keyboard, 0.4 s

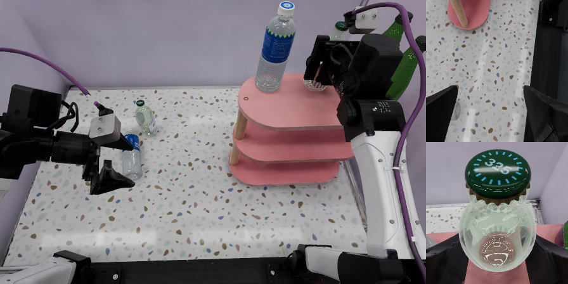R 272 407 505, 2 17 99, 100 0 -2, 59. L -172 497 266, 84 51 18, 21 -1 -98, 86. Camera 838, 1 84 55, 100 -2 0

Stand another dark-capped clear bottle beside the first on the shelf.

R> r1 s1 z27 L> x1
